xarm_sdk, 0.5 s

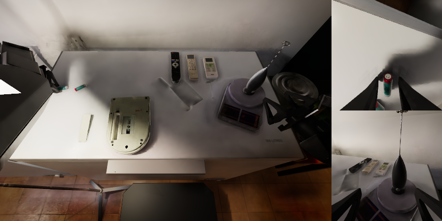R 482 -330 155, 94 33 -9, 32 -95 -4, 83. L 635 501 18, 22 -12 -97, 94 30 17, 31. Base. Camera 219 22 530, 51 -1 -86, -1 -100 0
right.set_servo_cartesian([481.8, -329.5, 155.0, -155.6, -84.3, -5.4])
right.set_gripper_position(705)
left.set_servo_cartesian([635.3, 500.7, 18.1, 169.8, 10.2, 106.1])
left.set_gripper_position(260)
base.move(0.0, 0.0, 0.0)

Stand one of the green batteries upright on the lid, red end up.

right.set_servo_cartesian([481.7, -329.3, 154.8, -154.8, -84.4, -6.2])
right.set_gripper_position(710)
left.set_servo_cartesian([636.7, 500.6, 15.7, 169.9, 10.5, 106.1])
left.set_gripper_position(14)
